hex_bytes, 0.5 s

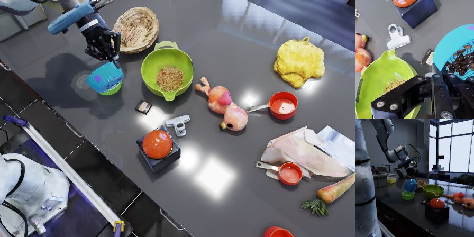R -196 555 466, 43 73 -53, -89 45 -10, 3. Camera 723, -1 89 45, 100 1 0

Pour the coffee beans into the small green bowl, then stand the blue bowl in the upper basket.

750881727A04A8F7E9FF6
